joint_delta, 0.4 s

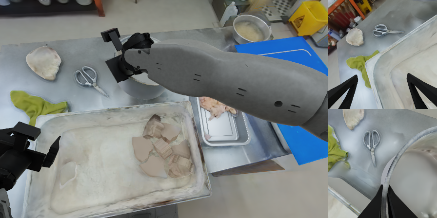R joints -79 -36 94 96 -112 -39 -32, 650 13 217, 40 38 -83, 56 -82 -10, 8. L joints -20 1 5 -136 -52 47 50, 451 239 190, 79 -3 -62, -34 -85 -39, 89. Camera 321 -70 663, 37 -11 -92, -8 -99 8

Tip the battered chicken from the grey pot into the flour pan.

R538575513443490526343492 L500500500500500500500499
